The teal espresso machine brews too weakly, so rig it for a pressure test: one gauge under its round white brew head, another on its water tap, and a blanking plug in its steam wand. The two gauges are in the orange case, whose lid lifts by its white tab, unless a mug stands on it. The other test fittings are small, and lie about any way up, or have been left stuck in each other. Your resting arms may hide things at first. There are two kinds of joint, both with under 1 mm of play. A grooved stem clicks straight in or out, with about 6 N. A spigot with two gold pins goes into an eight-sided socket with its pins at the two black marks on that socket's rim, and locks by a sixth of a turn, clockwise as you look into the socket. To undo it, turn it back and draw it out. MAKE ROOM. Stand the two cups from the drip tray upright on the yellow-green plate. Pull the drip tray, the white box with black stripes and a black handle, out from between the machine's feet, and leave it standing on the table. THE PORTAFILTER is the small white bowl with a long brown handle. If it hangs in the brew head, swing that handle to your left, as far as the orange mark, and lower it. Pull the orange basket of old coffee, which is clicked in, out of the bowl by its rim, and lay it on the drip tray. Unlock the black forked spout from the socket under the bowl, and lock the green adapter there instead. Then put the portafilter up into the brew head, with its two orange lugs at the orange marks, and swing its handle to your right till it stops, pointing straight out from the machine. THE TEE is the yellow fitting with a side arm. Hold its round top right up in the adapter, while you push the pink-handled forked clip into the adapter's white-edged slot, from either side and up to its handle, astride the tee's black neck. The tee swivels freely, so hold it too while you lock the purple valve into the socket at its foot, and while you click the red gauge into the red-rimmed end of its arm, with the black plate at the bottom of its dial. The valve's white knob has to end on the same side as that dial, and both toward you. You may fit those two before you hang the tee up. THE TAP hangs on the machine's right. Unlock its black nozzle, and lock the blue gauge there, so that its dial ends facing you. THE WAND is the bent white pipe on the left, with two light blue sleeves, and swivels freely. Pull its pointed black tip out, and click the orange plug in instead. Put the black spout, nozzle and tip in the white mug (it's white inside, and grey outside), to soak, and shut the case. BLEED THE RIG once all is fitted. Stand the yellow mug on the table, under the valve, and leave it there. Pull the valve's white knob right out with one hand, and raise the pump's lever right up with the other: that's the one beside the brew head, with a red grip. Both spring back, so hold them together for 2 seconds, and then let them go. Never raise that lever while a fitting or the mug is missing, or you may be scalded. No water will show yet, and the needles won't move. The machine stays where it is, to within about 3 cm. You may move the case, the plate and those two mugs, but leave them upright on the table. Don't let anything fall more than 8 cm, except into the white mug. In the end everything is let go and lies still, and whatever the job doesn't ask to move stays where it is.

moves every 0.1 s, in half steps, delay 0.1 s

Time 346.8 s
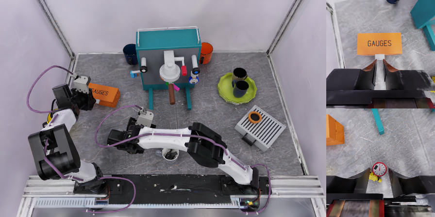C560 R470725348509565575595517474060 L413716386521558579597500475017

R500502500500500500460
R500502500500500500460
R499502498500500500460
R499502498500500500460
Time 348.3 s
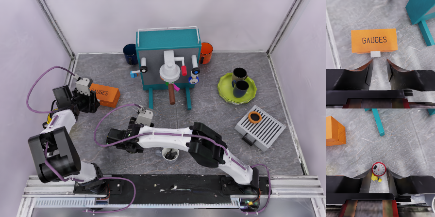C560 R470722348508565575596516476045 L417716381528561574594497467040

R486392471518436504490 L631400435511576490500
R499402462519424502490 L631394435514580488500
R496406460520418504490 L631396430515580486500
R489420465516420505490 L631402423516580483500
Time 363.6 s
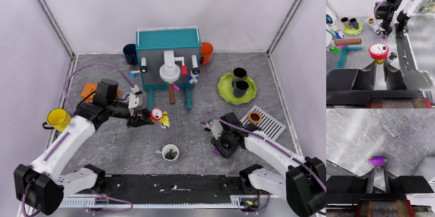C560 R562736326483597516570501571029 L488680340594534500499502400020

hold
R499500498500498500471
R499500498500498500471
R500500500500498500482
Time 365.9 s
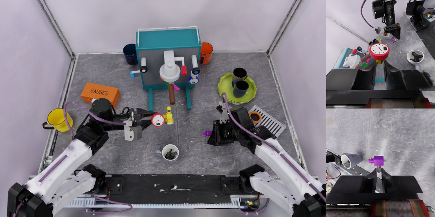C560 R544716334452579538587542525013 L492676340599512511500567426020

R410398565507592595490 L512486528561490483490
R420392572510594596490 L514488529555490486490
R427394568510590591490 L518494531549490487490
R436396564511586589490 L519500533543488487490
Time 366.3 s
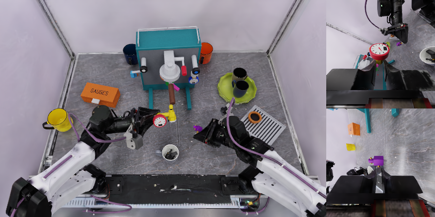C560 R530708336442559557569572496013 L494674341599501512505586449020

R445402559510578582490 L516504532537488488490
R454408556509572576490 L513504530531488491490
R462428550505564564490 L511496526530488489490
R467436541505556555490 L511496526527488491490
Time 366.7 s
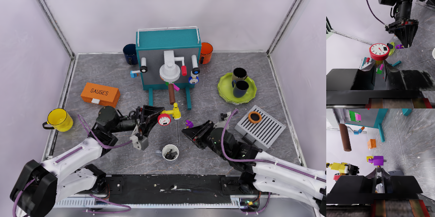C560 R517700340447540575538590479013 L499675345599496510508593464020

R473440531504544545490 L513500527524488490490
R476436528506534535490 L513504527522488491490
R483424529507524528490 L514508529519488493490
R483410529507514523490 L514512529515488495490
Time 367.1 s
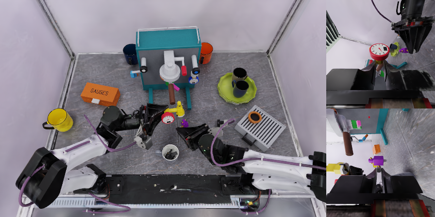C560 R512700341455535582524593473013 L502676347599492509510596474020

R489420523508510521490 L505506524511488495490
R496442518507508514490 L501500520508486494490
R502464513504508509490 L495490516506486495490
R504468512504508509490 L494490514504486496490
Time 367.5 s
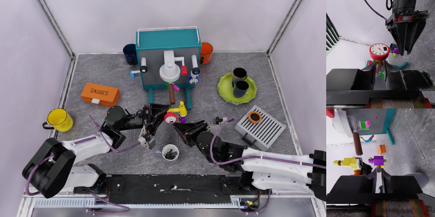C560 R510694342455531584518595474013 L504678349599492508510597477020

R504468512504508509490 L492496515503488496490
R504468512504508509490 L492496515502488495490
R501470511504506507490 L493496513500488496490
R500472509504504507490 L494500510499492498490
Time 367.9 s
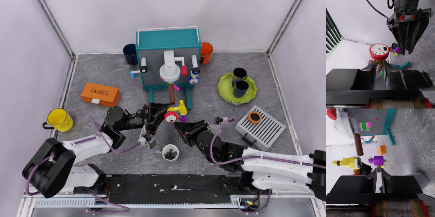C560 R510693343456530585517595475013 L504676350599490510512597480020

R501482506 L496508506497494499490
R502494504 L498510501
L499510498
L501510497
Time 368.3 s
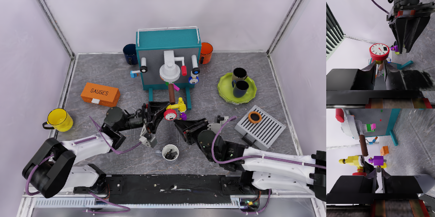C560 R510689344457528586514596476013 L503676351598489514514597481020

L501508497
L502506499
L502506499
hold
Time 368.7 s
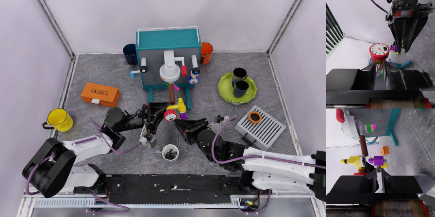C560 R510689344457528586514596476013 L503677351598489514514597481020

hold
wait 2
R499496503502502495490
R499490507504506487490
R499490507503506487490
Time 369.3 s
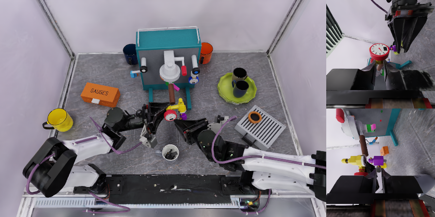C560 R510689344457528586514596476013 L503677351598489514514597480020

R502498504503504487490
R506514499500502487490
R506518499500502487490
R506518499500502487490
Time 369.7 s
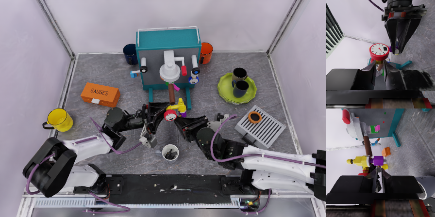C560 R510686345459527587513596477013 L503677351598489514514597480020

R505516497501502488490
R504514498502500490490
R501510497501498493490
R501508497
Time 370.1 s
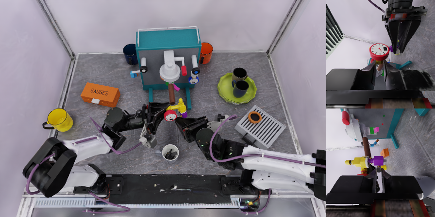C560 R511687346461528588516596477013 L503677350598489514514597480020

R499506498
R499504498
R499504498
hold
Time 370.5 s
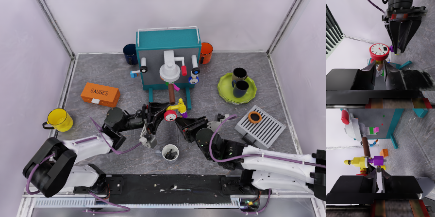C560 R511688345461528588518596478013 L503677350598489514514597480020

hold
hold
hold
hold
R499502498
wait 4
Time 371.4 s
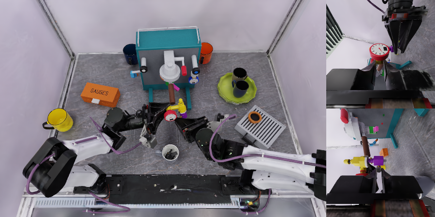C560 R511688345460528587518596477013 L503677350598489514514597480020

hold
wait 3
R500496500499502498490
R499492498
R499490498498502496490
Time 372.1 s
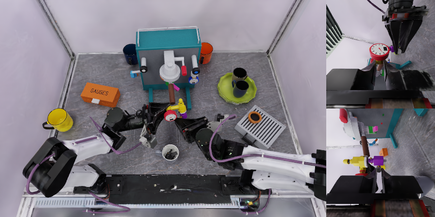C560 R511689345460529587519595477013 L504677350598489514513597480020

R500482500498502496490
R498476501
R496472502
R496476502
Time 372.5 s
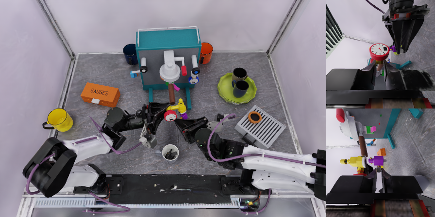C560 R511690345461532587523594476013 L504677350598489514513597480020

R496476502
R495474503503502505490
R495474503503502505490
R497476504503502505490
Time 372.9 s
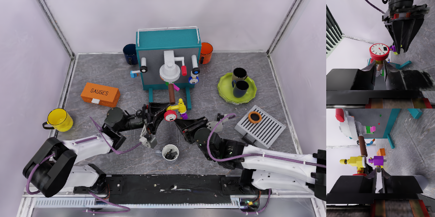C560 R511689345461532586523594475013 L504677350598489514513597480020

R499484503
R504494503
R504498503
hold
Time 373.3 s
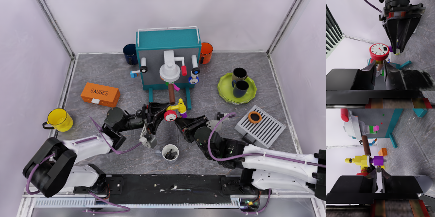C560 R510687345461531587522595476013 L504677350598489514513597480020

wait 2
R500496500502502504490
R498492501501500506490
R496486502502502508490
R497480504502500508490
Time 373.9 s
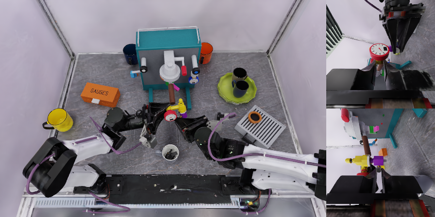C560 R510687345461531587522595476013 L504677350598489514513597480020

R497480504502500508490
R496474504503500510490
R494470505503500510490
R494470505503500510490
R494466505504500512490
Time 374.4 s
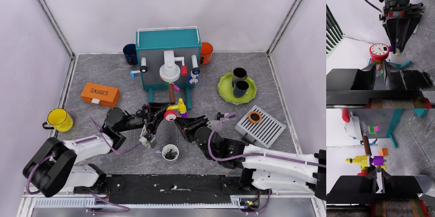C560 R510686345461530587520595476013 L504677350598489514514597480020

R496470504503500510490
R495476503504500507490
R495478503504500507490
R495480503504500507490
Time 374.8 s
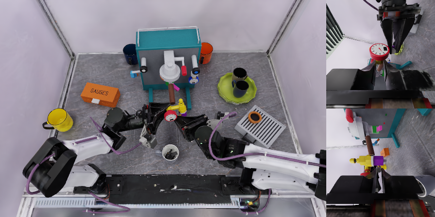C560 R510684345461529587519595476013 L504677350598489513514597480020

R498480505504500507490
R498480505504500507490
R498480505504500507490
R495480503504500507490
R496480502504500507490
R496480502504500507490
R496482502504500507490
R496482502503500505490
R496482502503500505490
R496484502
R496486502 L500506500
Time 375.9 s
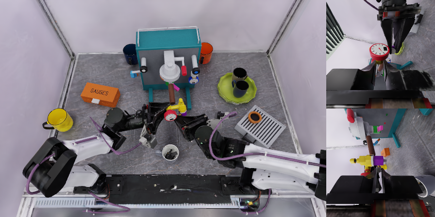C560 R510683345461529587518596477013 L504676350598488514515597481020

R498488501 L500506500
R498488501 L500508500
R498490501 L502508499
R498492501 L501508497
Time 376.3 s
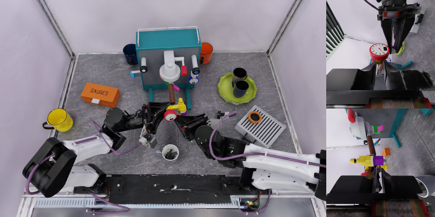C560 R510682345460528587518596477013 L503675350598488514515597482020

R498492501 L502508499
R500500500500500500490 L502508499
L502508499
L502508499
L502508499
R492490493500484504490 L500506500499500503490
R485480483498468510490 L498506501501498502490
R487480478497454513490 L498506501
R487484470496444513490 L499512498
R490494467496440511490 L501522497493502504490
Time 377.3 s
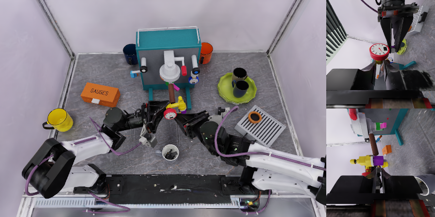C560 R510680346451528583517596478013 L503673351598485515517597485020

R492500466496438511490 L501530497492502506490
R493502463496438511490 L501532497490502507490
R495500462495438512490 L501530497492502506490
R496498462494438514490 L502528495494502505490
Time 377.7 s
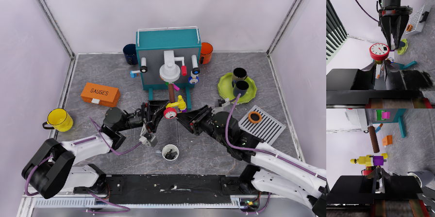C560 R511679345433528569519596480013 L503673351598485516517597484020

R499496462494438514490 L500524496496502504490
R500500464494440514490 L500526496496502504490
R500504469493440513490 L499528498494502505490
R502506472490442512490 L499526498494500505490
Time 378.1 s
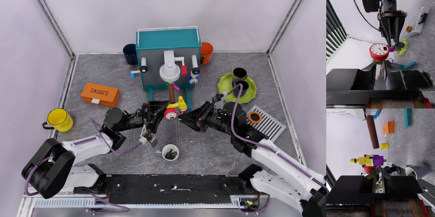C560 R513679343418527550519596480013 L504673350598486514517597484020

R504504473491440509490 L497524499496500504490
R504500478492442511490 L496518497
R508500480492446511490 L496514497
R505500479493458508490 L498514496
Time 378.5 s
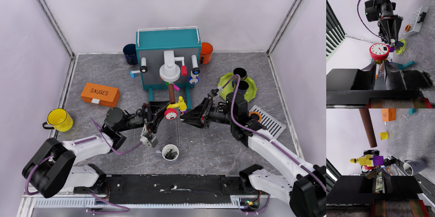C560 R514680344409526533520596480013 L504674351598487515516597483020

R508500480491458509490 L499512494
R512500483488456508490 L499510494
R513502487484452508490 L501512493
R513506487482452509490 L501516493495504503490
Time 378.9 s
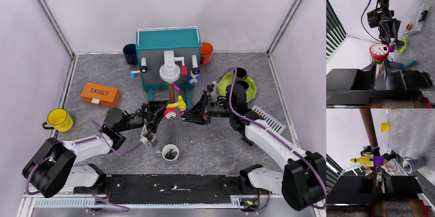C560 R514680345404523515520596483013 L503674352598486517517597484020

R513506482483462506490 L504516489495506503490
R513506476483474506490 L504516487495508503490
R513506473482482504490 L505516484495510503490
R513506471482486504490 L507516483495510503490
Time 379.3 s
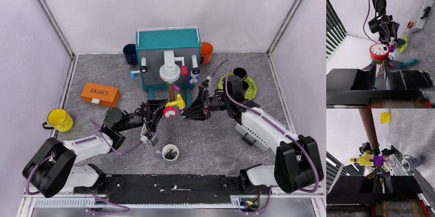C560 R515680346403522503521596485013 L502674353597486519517597485020

R512504474482486504490 L507514483495508503490
R510502475483488506490 L506512486495508503490
R509502478483488506490 L505512488495506503490
R508500480485490505490 L503510492495506503490
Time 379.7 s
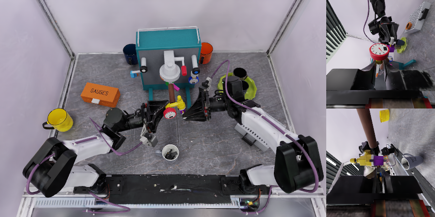C560 R515680345403522501522596484013 L503675352598486517516597484020

R507500483487492504490 L503510492495504503490
R504500487488494504490 L502510495495504503490
R504500489490494503490 L503510492495504503490
R504500489490494503490 L504510494495504503490
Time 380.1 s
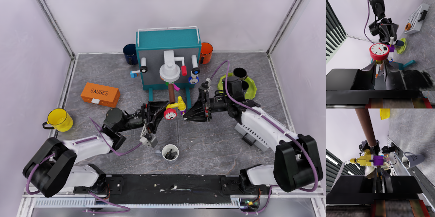C560 R516680344402521498521596483013 L503675351598487516516597484020

R502500495495498503490 L502508495496502502490
R500498500500500500490 L499504498501498502490
R500498500500500500514 L499504498
R500498500500500500512 L499504498
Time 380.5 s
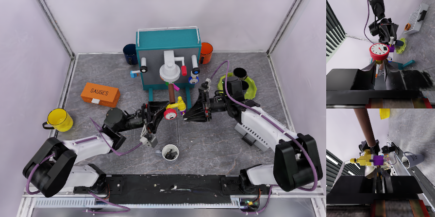C560 R516681344402521498521596482013 L503675351598487516516597484020

R500498500500500500511 L497504499
R498498496
R497500495 L497494499
R497498495 L499494498
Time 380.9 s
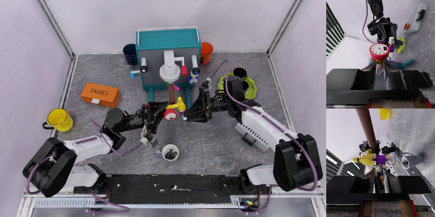C560 R516680345402521499521596484025 L503676352598488517515597483020

R497500495 L498494501
R497500495 L498496501
R497500495 L498496501
R498500496 L500496500
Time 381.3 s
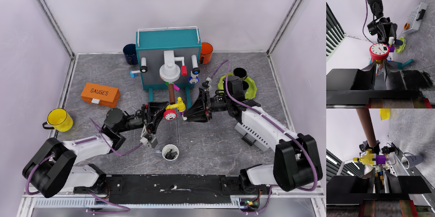C560 R516680345402521499521596484025 L503676351598488517514598484020

R498500496 L500496500
L500496500
L500496500
hold
R501502493497498499521
R503506487497496499521
R525506487499496498515 L500494500
R546506488501496497500 L501482502506502495490
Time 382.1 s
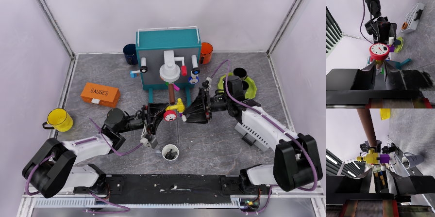C560 R516680345402521498521596484045 L503679351598491517513597481020

R552508510521502494500 L501480502506500495490
R549516531539512489500 L501474502508500494490
R526534547564520481500 L500470500512500492490
R509542563584530476500 L499470498513502494490
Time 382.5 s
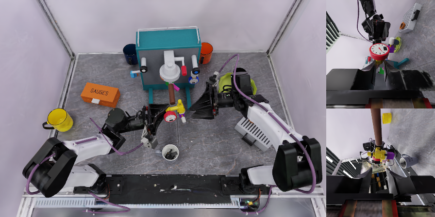C560 R522676348402520503520598496046 L503681351598493517511597479020

R503548572600536472500 L499480494517506498490
R504554576608542470500 L500494491521510505490
R503554577608544470484 L501504488522512509490
R504548580610546470484 L497512490522512513490
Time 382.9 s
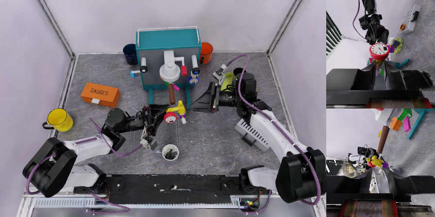C560 R523678354405521525529589535044 L503680350599492513510598484020

R505540587611548471488 L498522492521512516490
R506534589612548473500 L496528493522512518490
R504534588604546475500 L496530493523514520490
R502534584594544478500 L495532494525514519490
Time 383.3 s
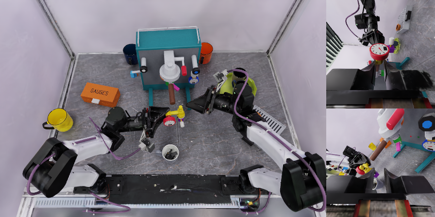C560 R521681360411513544541564565030 L503683349600498508503600492020

R499542579575540480500 L496532500527514518490
R501548569558536482500 L496530506528516515490
R503544559544532485500 L495534521526514512490
R505540551536528487500 L495534534524514508490
